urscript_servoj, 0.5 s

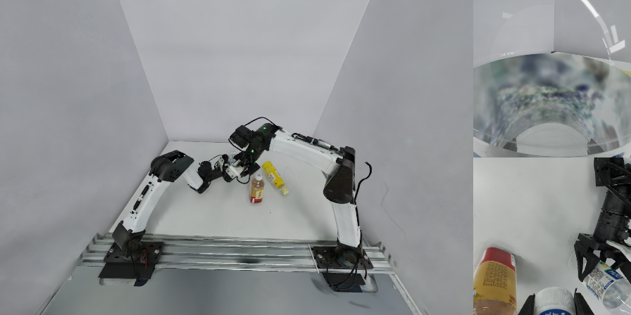R joints 56 120 122 -72 -1 -81, 268 -3 198, 18 29 -94, 66 68 33, 28. L joints -33 144 67 77 25 -1, 443 30 66, 53 -85 1, -85 -53 0, 58. Camera -174 13 676, 75 0 -66, 2 -100 1
servoj([0.9721, 2.0980, 2.1247, -1.2519, -0.0112, -1.4053]) # right
rq_move(184) # right
servoj([-0.5721, 2.5074, 1.1648, 1.3499, 0.4363, -0.0135]) # left
rq_move(110) # left

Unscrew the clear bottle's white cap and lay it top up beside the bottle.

servoj([0.9796, 2.1661, 2.1521, -1.2213, 0.0424, -1.2645]) # right
rq_move(255) # right
rq_move(4) # left
